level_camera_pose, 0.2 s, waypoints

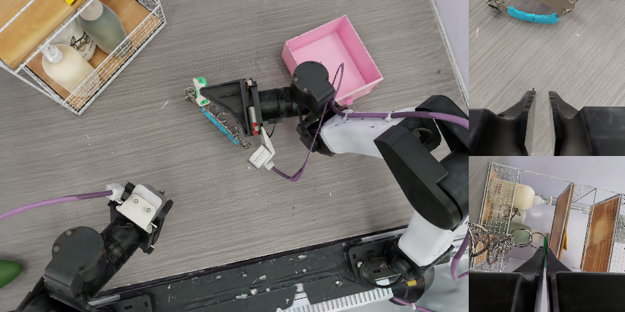R -52 604 224, -99 3 -16, 1 -97 -23, 4. L -129 619 34, 51 48 71, 81 -1 -58, 14. Camera 764, 0 98 18, 100 0 0
R487651306401503484501403477004 L468655258551548571581499442014

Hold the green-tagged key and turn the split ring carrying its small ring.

R482652302401504485499402481000
